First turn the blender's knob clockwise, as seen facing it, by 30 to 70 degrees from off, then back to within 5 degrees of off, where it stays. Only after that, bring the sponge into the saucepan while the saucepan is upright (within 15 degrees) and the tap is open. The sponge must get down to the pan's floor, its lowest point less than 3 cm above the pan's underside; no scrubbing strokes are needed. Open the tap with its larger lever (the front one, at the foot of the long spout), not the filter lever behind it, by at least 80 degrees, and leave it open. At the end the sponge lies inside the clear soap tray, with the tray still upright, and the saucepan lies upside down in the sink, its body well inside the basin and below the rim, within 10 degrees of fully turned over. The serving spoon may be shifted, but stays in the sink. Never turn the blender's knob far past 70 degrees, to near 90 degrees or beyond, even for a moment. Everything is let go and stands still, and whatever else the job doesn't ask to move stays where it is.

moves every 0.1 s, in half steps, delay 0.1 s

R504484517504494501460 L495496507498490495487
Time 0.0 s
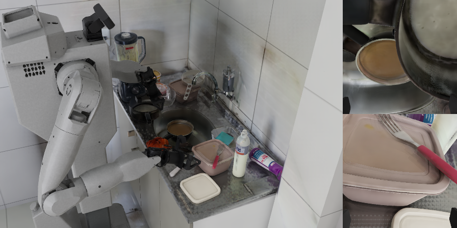C535 R531799575585539535547470417089e390783504 L485799687528596507466503594089e371756723

R503474531507490505460 L492490514494480489486
R512454552510484506460 L483488526491468484492e456466519
R518444563512482507460 L474492526490462483500e445460519
R525444577516478509460 L469488535490458481500
R531444584516476509475 L466488536488458480500
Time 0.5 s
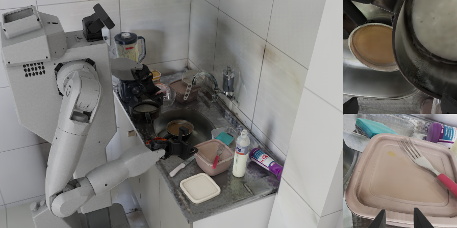C535 R532791586578540548559479422015e398786505 L484795692538592509445515582074e364751725

R538454588516476509496 L463494528490462483500
R529474552509488504500 L468502515493474491500
R529484550509488506500 L471502514493476491500
R513500533506492507500 L481500510493482491500
R525496555508486507500 L479494520494478487500
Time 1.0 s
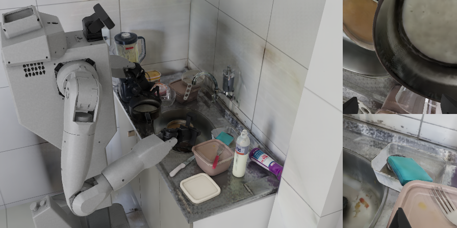C535 R538781603566537565572492431000e415791511 L479793698547587514427529562074e352744726

R520496536505492504500 L477502515495480491500
R530490555509486506500 L471502514493476491500
R522498537507492505500 L477500510493480491500
R530498555509488506500 L473500515493480491500
R519500538507492505500 L473504513493480491500
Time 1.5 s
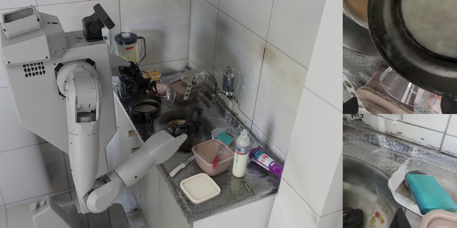C535 R544779615557535574579499439000e428793517 L475790704553582520420540544074e343740725

R526496558510486508500 L468504515493476491500
R521498539507492505500 L471504514493480491500
R531496558509488506500 L468504515493478491500
R521498539505492504500e542498514 L464508514493478491500e452514464
R526498558510486508500e559494526 L459508516490474487500e443522449
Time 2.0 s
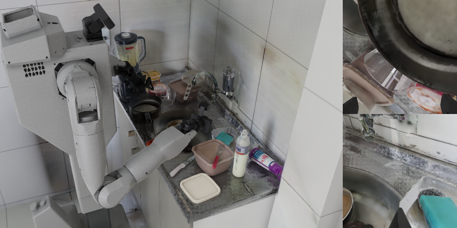C535 R549777626548532582585506447000e437793523 L470789709556579527418549529074e335738722

R522498537507492505500 L465508512491478490500
R533498552507490505500 L447512524490470487500
R540492574510484506500 L433508538488462482500
R541492592515478510500 L413508556485452477500e397550358
R546480589516480509500 L392526554483450478500e395558327
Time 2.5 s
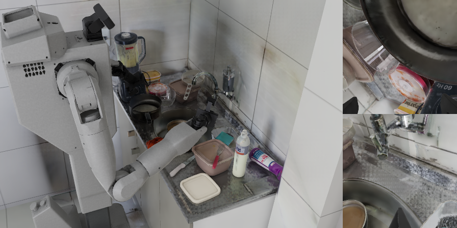C535 R555776641535527590590516460000e451791531 L462788717559573534421561507074e323743709

R540488572512484507500 L391528553485454479500e405560316
R535488559509488506500 L390520560487454478500e416558310
R518498535504494506500 L410516548491464484500e438542348
R505502515 L428516534493474491500e455530385
R497512501 L450514519496482494500e470516424
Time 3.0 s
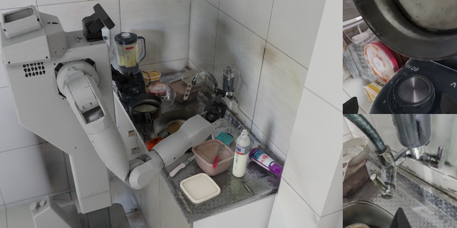C535 R563772655524520595593522472000e464787542 L449791724558570541428568485074e311751687

R496512500 L474508505499492497500
R497512501 L494502498
R497512501 L499498504
R497508501 L499496504
R497504501 L499496504
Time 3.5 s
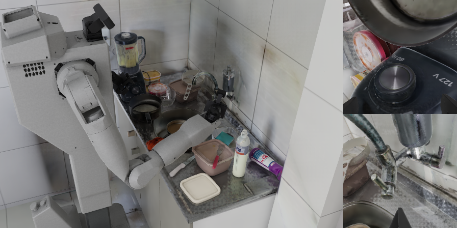C535 R563772655524520595593522472000e464787542 L444793725557570543430569480074e308753679

hold
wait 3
L510508513
L520518525
L530526533e539546498
L536530538e548554493
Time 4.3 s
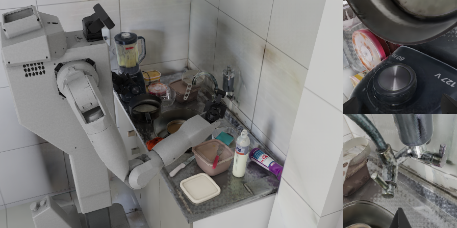C535 R562772655524520595593523472000e464788542 L446795727557570543430569481074e309754680

L535528531
L528530522
L521522517
L520518514e525524497
L512510509500500500475e518520492
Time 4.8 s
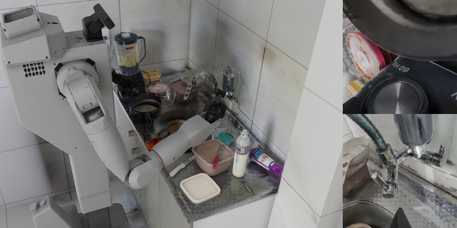C535 R562772655524520595593523472000e464788542 L452802733557570543430569481074e316762680

L509498506501500498475
L503500499500500500486
L503500499500500500493
L503500499500500500493
L502500501500500500493
L500500500498500510490
L498500499496500522490
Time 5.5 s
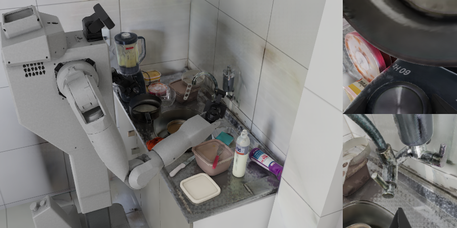C535 R562772655524520595593523472000e464788542 L453803734556571543429568481057e319763681

L498502499491500533504
L500500500490500537500
L503496503492502536490
L503494503492502536490
L503494503492502536504
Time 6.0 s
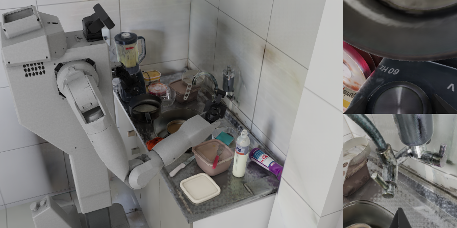C535 R562772655524520595593523472000e464788542 L452803734535586538414545477057e328761695

L501496503490502537500
L502494501490502537490e561480569
L502494501490502537490
L502494501491500533504
L503492503493500529500e552454570
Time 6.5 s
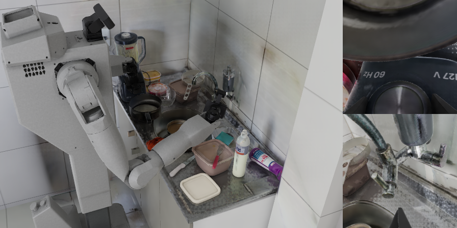C535 R562772655524520595593523472000e464788542 L452803734506595530404513476057e340757711

L505492504497500514490e531458553
L503492503498500506490e513470531
L502494505501500503504
hold
L498500499499500502490
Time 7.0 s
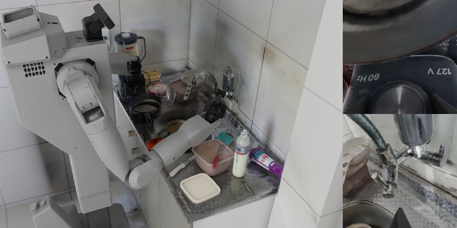C535 R562772655524520595593523472000e464788542 L451803734496596528403503476057e346751718

hold
L498500499500500500504
L498500499502498490500
L498502499504498478490
L501500503509498467490e442482483
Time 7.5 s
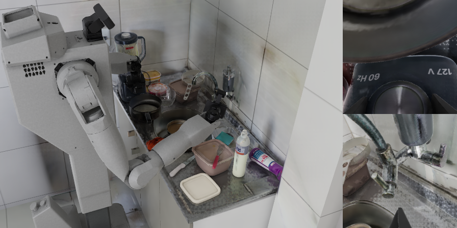C535 R562772655524520595593523472000e464788542 L452803734499596528403507475057e344751717

L500502500510500465504e438486473
L496502499510500465500
L494502498510500465490
L494504498512498464490
L494506498510498465504
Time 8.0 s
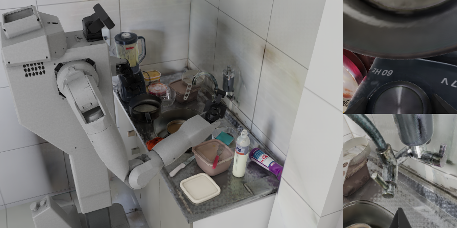C535 R562772655524520595593523472000e464788543 L452803734528589535410537476057e330751708

R504504517 L494506498510500465500
R507508535 L496504499510500465490
R508516557 L497504497508500469490
R513506570 L497504497507500473504e472530420
R516504579 L495504496504500484520e486526443
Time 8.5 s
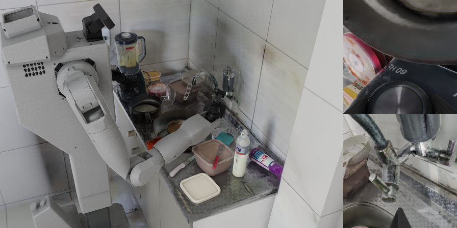C535 R563776662523521595593524472000e465787547 L453803735552574542426564480057e319756692

R517508582501500496500 L495506496500500494519
R493498562 L498502499498500499514
R473488536 L501498503
R457488522 L490484492
R455508516 L481472482e482502469
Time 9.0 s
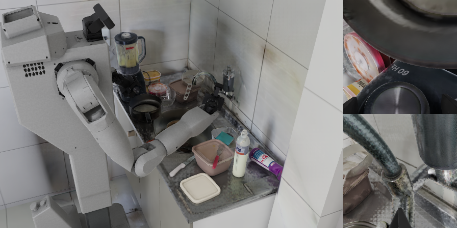C535 R562775677524519595593522472000e466785558 L453803734556571543429568480075e317760684

R453524520 L471456471e474502453
R453536526 L464460462
R464540525 L464466462
R477546519 L468470468e476502445
R489544511 L481482484e495518448
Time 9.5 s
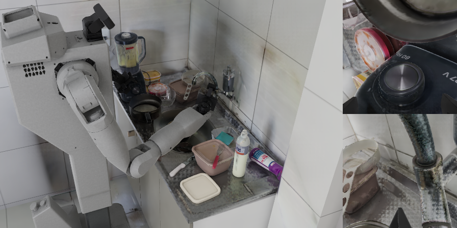C535 R554779681524518595594522472000e461787559 L446793728556571543429568481075e312758677

R494540509e503500493 L493496491
R496528505e506500491 L500502496
R498516499 Le506510491
R508504490 Le506510491
R508504490 L503498503
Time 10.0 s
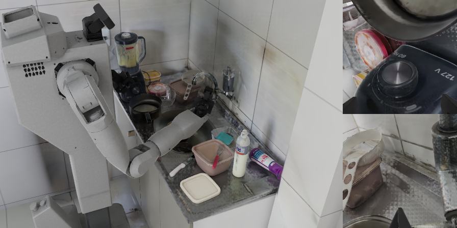C535 R551785684522519596594523474000e460787559 L444791725557571542429568481075e311760671

R507502494
R507502494
R506502496
R506502496
R506500496
R504500495
R503502497
R503502497
R503500497
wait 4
R497494480
R493484458
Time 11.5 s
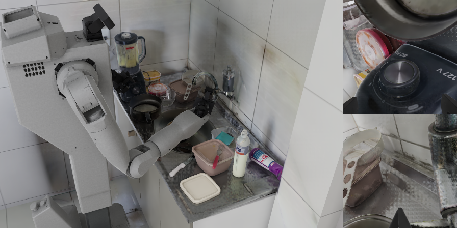C535 R551785684522520596594523474000e460787557 L445791726557571542429568481075e311761670

R495482431492496503500
R491488419483492504500
R495494425471484508500
R504494435463478511500
R517498440459478512500
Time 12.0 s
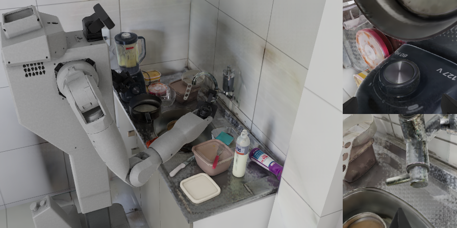C535 R552784665518535592594523473000e465787544 L445791726557571542429568481075e311761670

R529490443460480508500
R530498441459482512500
R530504436456486513500
R534512430457494515540
R538518410451498519540e693268351
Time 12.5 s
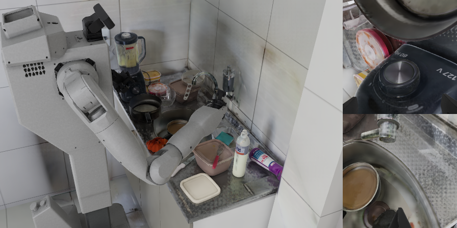C535 R558785652503564577595523478004e487774532 L445791726557571542429568481075e311761670

R555528378444510523540e688238357
R577536345435524528540e682210366
R588548317429534532540e670196376
R601558290424544534531e658184389
R608562276421550535514e645182401
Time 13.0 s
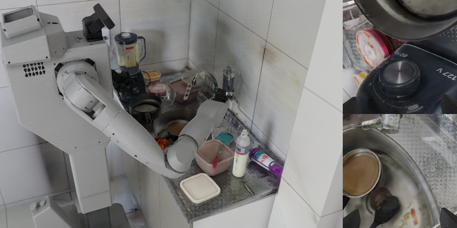C535 R557786651496573568594525478082e506753521 L445791726557571542429568481075e311761670

R616562262421556535500e630190412
R617556267427554531500e609220421
R615550275433554527500e592248427
R614542285441552524500e575278431
R608534300447548520500e559306437
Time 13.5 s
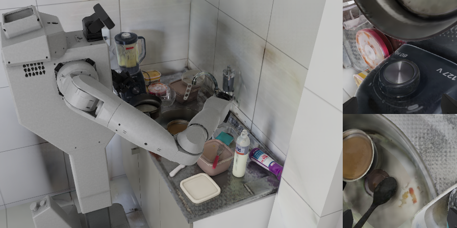C535 R559790645494582557591528470085e516737517 L445791726557571542429568481075e311761670

R597522321457542517500e546336445
R581512349464536514500e533368455
R567504380475528509500e525398465
R548496416483520506500e514428475
R529490454492512503500e508458486
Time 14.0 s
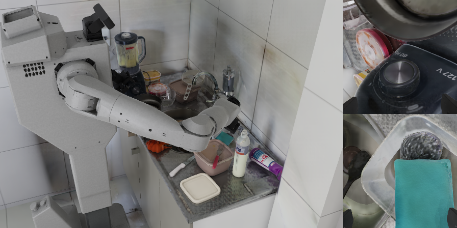C535 R570795625496591541583526450085e521719511 L445791726557571542429568481075e311761670

R505490493
R490498509
R479504515502496505500
R480506513500496504500
R483508510500496504500
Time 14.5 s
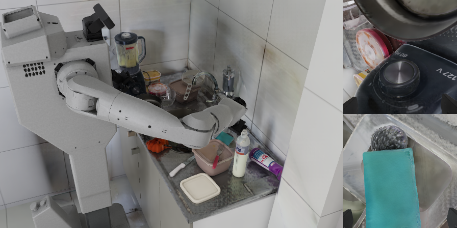C535 R575793619500592539580523445085e522714509 L445791726557571542429568481075e311761670

R488506508
R494502504
hold
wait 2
R499520508497494497500
R497536518497488492500
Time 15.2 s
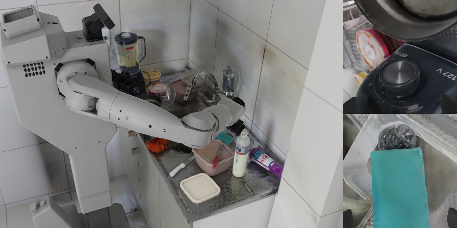C535 R573794621497592539581525447085e522715510 L445791726557571542429568481075e311761670

R494552532496486488500
R493556538498486488500
R492556531498492495500e497542535
R493552523e493546529
R492544514
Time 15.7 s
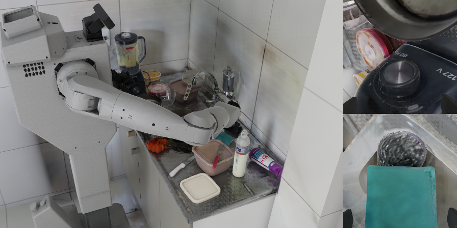C535 R572805629501593538587518455085e523719518 L445791726557571542429568481075e311761670

R495542507
R500520504500498500470
R501506503501498498470
R499498502500500500482
R502498501500500500494
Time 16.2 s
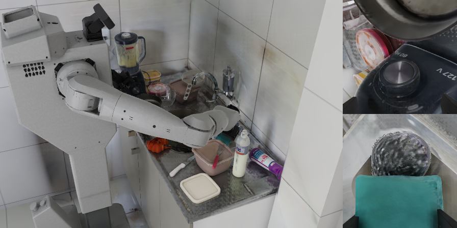C535 R572811629500593537587518455061e522723520 L445791726557571542429568481075e311761670

R502498501500500500494
R502498501500500500494
R501484503500500500504
R502470505
R498454510500498496500
R496436522503496493500
R475440535507484477500e500488483
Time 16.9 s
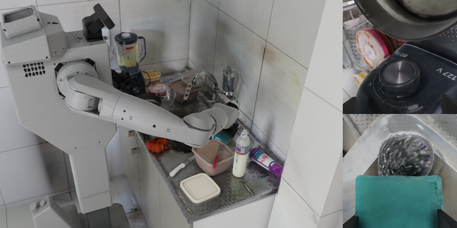C535 R571806631501593536588516456061e523722520 L445791726557571542429568481075e311761670

R454452544508472464500
R428474551507466460500
R420490550505464461500
R420508556500462461500
R418516564496462462500e496536533
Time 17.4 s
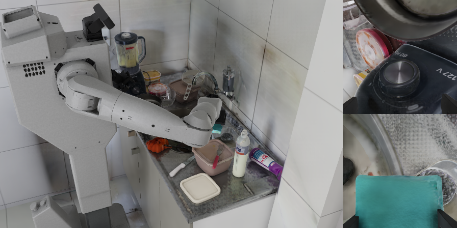C535 R559798641521588543597487479061e523720518 L445791726557571542429568481075e311761670

R415536578487460467500e496546565
R410556585480462475500
R398582582474466485500
R409572589477468487500e491542615
R425556597485474494500e481550607
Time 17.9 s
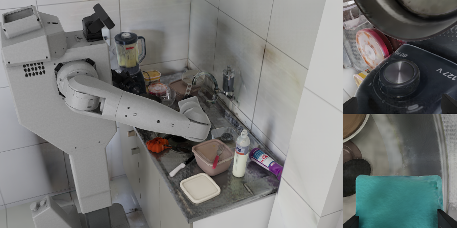C535 R540811657529588538592464513061e523727534 L445791726557571542429568481075e311761670

R427554598491482505500
R428558594497490518500
R435552599503496525500e459558587
R444544596506500528500e452564578
R445546590506500528500
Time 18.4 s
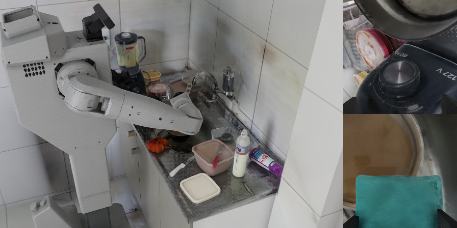C535 R524822684514591539594476524061e516738559 L445791726557571542429568481075e311761670

R447548569503498525500
R458534563503500520500
R475516535502500512500e473528530
R490504515e484520509
R496502500
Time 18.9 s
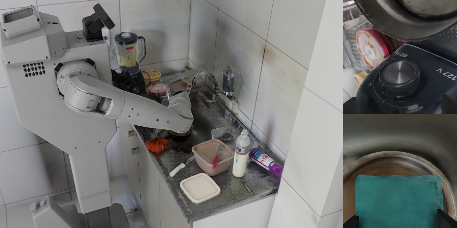C535 R516829696500591541596488525061e509745571 L445791726557571542429568481075e311761670

R500510489
R502504494
R502504494
hold
hold
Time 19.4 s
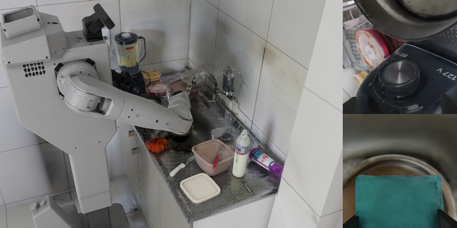C535 R516829696500591541596488525061e508746571 L445791726557571542429568481075e311761670

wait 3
R499510497494494498500
R498518495489486496500
R502534494484482491500
R501530509487480490500e479504541
R502534518494486493500e465528533
R497548514
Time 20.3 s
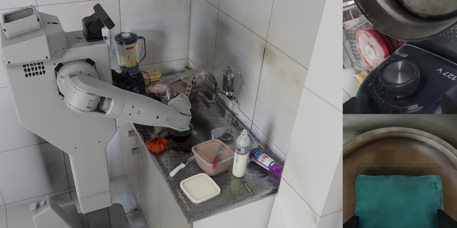C535 R517837692500595531592488537061e507745575 L445791726557571542429568481075e311761670

R488566497
R485562494
R497540503e462540509
R498530506e463540507
R495516507
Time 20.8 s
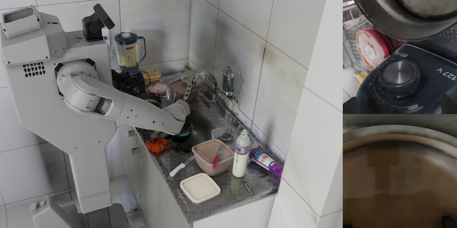C535 R517849693500595530592488538061e500753579 L445791726557571542429568481075e311761670

R489514500
R495502502
R499498504
R500496504
R500496504
R499498504
R499498504
hold
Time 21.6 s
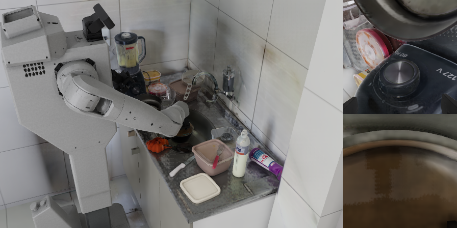C535 R516851693499595530592489538061e497755579 L445791726557571542429568481075e311761670

hold
hold
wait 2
R500480500
R501460498
R501436498 L527494491501502503469e530530499
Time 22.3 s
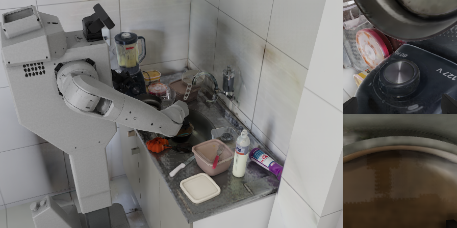C535 R514849693499595530592489538061e498755578 L445791726557571542429568481075e312762671

R511418500e526484472 L555486485500504504469e555544520
R532410478506504491500e536488443 L597472478501508503481
R542414459509506484500 L604468483504508501500
R529456455504504491500 L581470491506506502500e574526564
R548464439508506486500 L575478491505508504500e571522559
